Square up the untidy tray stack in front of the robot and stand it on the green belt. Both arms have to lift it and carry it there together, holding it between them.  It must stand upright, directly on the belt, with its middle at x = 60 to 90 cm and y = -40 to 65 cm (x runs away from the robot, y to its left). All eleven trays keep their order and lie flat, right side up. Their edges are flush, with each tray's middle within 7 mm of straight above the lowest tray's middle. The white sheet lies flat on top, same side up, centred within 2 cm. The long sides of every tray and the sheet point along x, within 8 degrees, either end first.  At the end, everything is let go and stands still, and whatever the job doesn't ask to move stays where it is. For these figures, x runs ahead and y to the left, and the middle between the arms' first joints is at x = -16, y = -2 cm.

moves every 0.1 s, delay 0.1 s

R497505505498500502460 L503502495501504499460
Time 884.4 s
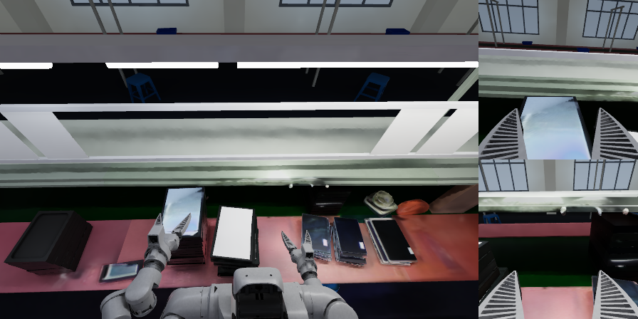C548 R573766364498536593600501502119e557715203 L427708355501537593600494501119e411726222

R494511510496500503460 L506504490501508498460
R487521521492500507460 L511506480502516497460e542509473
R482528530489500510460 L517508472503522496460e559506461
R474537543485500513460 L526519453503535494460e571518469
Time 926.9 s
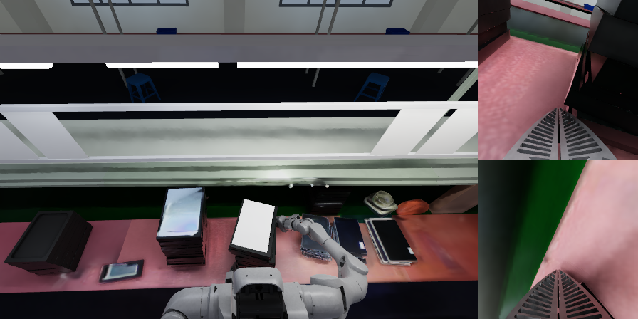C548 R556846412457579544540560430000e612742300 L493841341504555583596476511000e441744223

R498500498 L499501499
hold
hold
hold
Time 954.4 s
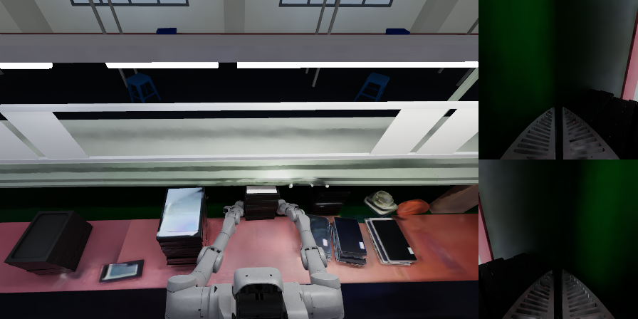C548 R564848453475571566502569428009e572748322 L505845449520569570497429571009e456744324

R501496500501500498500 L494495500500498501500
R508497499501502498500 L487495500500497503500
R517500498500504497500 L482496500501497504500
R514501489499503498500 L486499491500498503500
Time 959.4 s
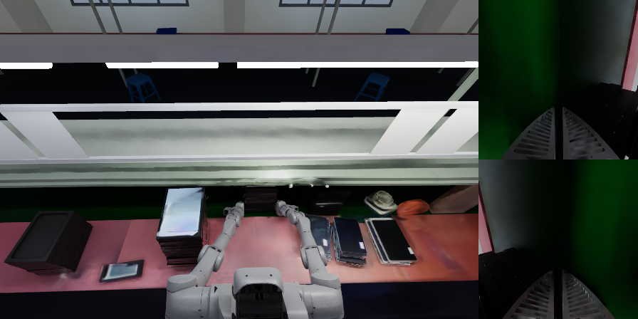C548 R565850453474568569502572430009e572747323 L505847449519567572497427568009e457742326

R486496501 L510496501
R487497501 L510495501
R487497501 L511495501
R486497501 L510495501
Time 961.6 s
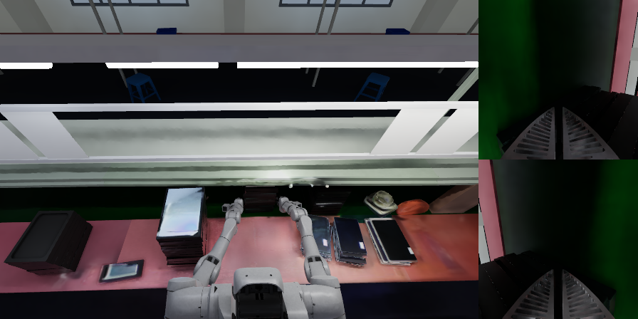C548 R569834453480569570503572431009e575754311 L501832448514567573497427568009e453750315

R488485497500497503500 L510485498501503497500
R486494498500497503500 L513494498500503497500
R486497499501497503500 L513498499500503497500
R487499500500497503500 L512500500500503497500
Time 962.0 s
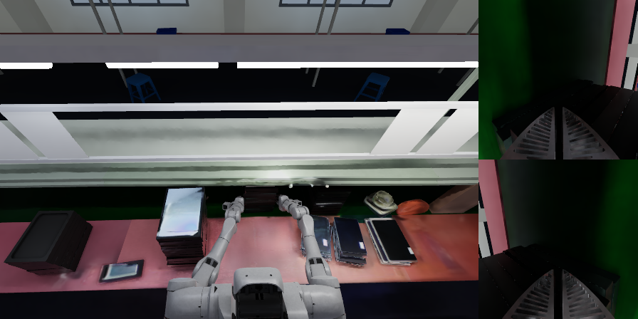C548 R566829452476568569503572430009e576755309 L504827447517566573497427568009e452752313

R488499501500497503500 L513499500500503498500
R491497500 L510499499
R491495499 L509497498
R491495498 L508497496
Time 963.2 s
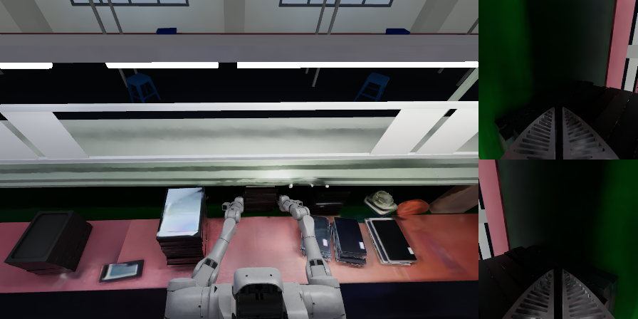C548 R568829451478568570503572431009e577755308 L502826446515567573497427568008e451752311

L498500500
hold
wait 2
R500499495 L499499495
R500498490 L499498490
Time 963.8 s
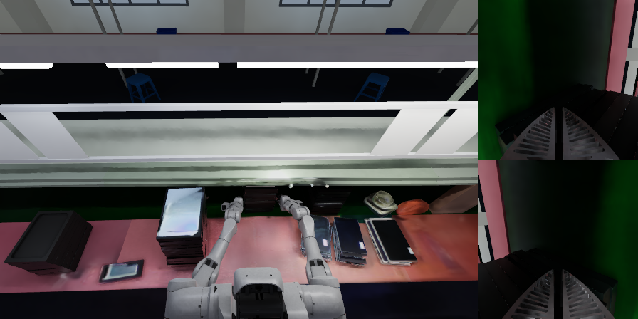C548 R569828451479568570503572431009e577756306 L501826446514567573497427568008e451753310

R501498479 L498497480
R503497471500501499500 L496496472500499501500
R503497466 L495497466
R503497464 L496497463
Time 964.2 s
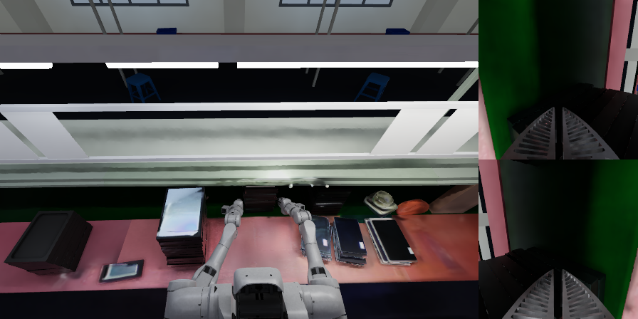C548 R570826443480568571503572431009e578758298 L500824438513567573497426568008e450756303

R502495461 L497495461
R500493459 L498493460500499501500
R498492457 L500492458
R496490456 L501491456499500499500
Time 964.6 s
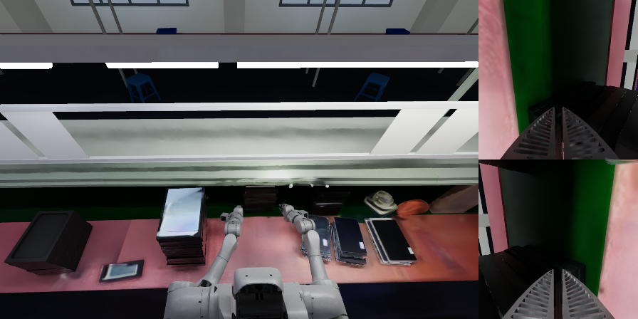C548 R572823429481568571503572431009e580761283 L500820424512567574498426567008e448760290

R496493465 L501493466
R496496476e511497475 L500495476
R497499488e510497487 L500498488
R498500495 L499500496
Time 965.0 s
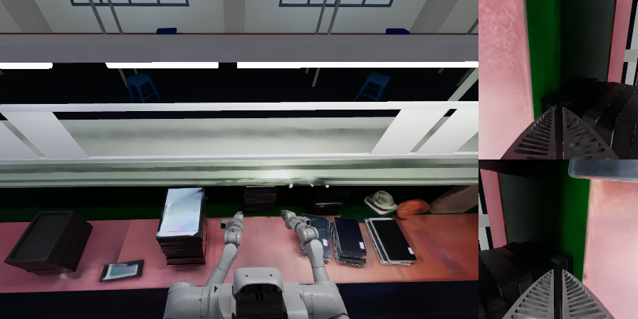C548 R572820417481569570503572431009e582761271 L501817412513567573497427568008e446762280

R497500499
R497499500
R497500500
R497500500
R497500500
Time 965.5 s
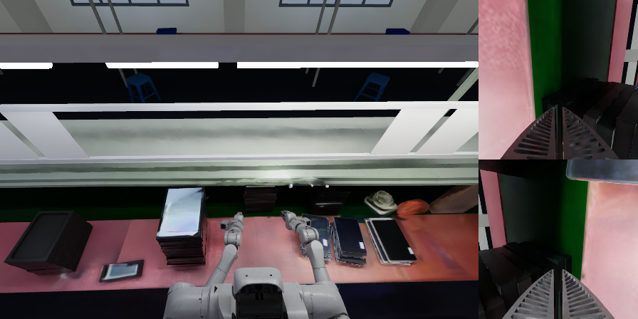C548 R572820416481569570503572431009e583760270 L501817412513567573497427568008e446762279

R498500500
hold
hold
hold
R500497496500500500540 L500497496500500500540
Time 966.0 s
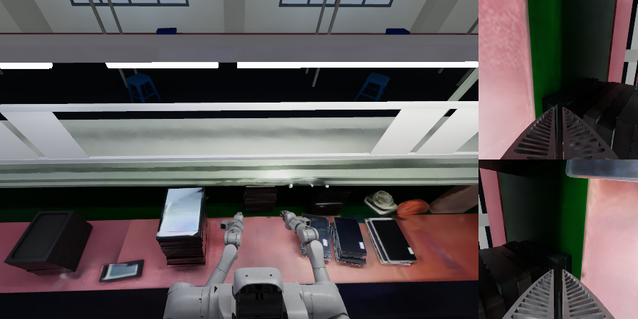C548 R571820416481569570503572431009e583760270 L501817412513567573497427568008e446762279

R500495492500500500540 L500495491500500500540
R501494488500500500540 L500494488500500500540
R503494487500500500540 L501494486500500500540
R502494487499500500540e511496486 L500494487500500500540
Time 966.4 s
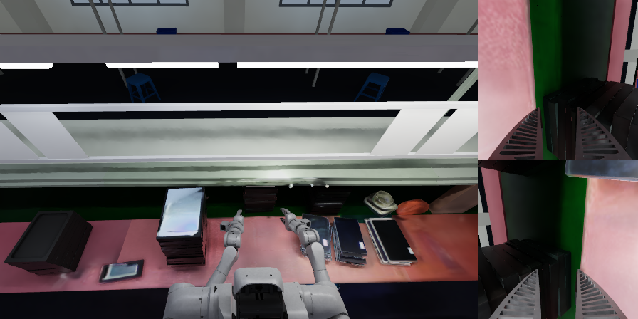C548 R571818413480568571503572431065e584760267 L501815409513567573497427568063e446762277

R502494487499500500540e513495487 L500495488500500500540
R502497492500500499531 L500497493500500500533
R502500496500500499516 L501500497500500500519
R502500499500501499505 L500500499500500500507
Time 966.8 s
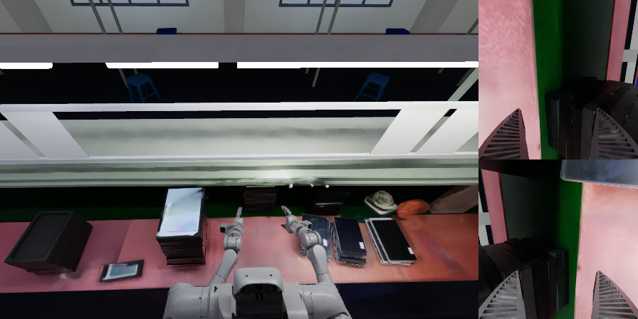C548 R571816409480568570503572431116e587759263 L501813405513567573497427568115e445762274

hold
hold
hold
hold
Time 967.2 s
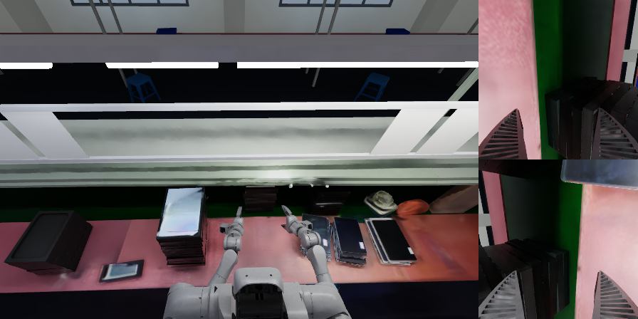C548 R571815410481568571503572431118e587759263 L501813405513567573497427568118e445762274

hold
hold
hold
hold
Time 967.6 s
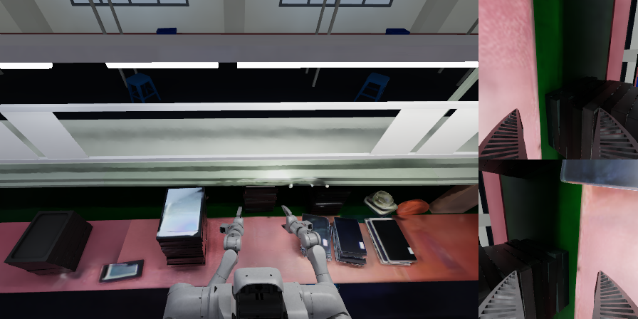C548 R571816409481568570503572431118e587759263 L501813405513567573497427568118e445762274

hold
hold
hold
hold
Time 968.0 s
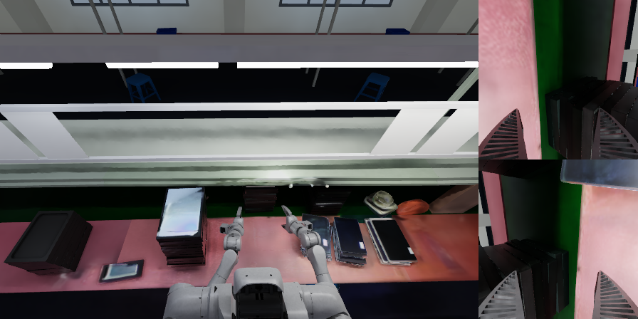C548 R571816409481568570503572431118e587759263 L501813405513567573497427568118e445762274

hold
hold
hold
hold
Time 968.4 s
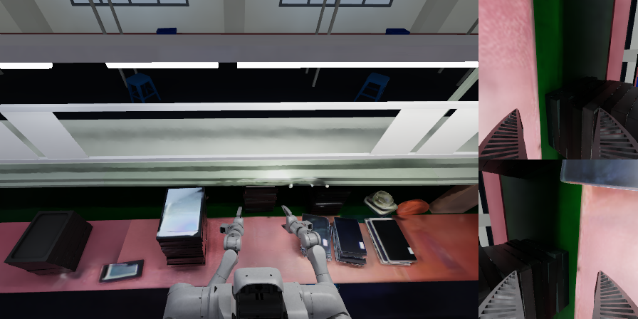C548 R571816409481568570503572431118e587759263 L501813405513567573497427568118e445762274

done
